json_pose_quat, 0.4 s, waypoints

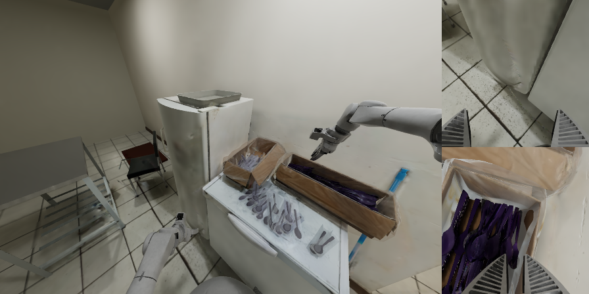R 685 -560 213, 37 -6 -93, 78 -52 34, 22. L 445 224 -177, 50 0 -87, 0 -100 0, 119. Base. Camera 58 25 663, 86 -1 -52, 0 -100 1
{"right": {"position": [0.685, -0.560, 0.213], "rotation": [0.117, 0.859, 0.476, 0.149], "gripper": 0.022}, "left": {"position": [0.445, 0.224, -0.177], "rotation": [0.002, 0.966, 0.000, 0.259], "gripper": 0.119}, "base": [0.000, 0.000, 0.000]}

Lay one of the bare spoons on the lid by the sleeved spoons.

{"right": {"position": [0.603, -0.620, 0.192], "rotation": [0.047, 0.949, 0.283, 0.133], "gripper": 0.024}}
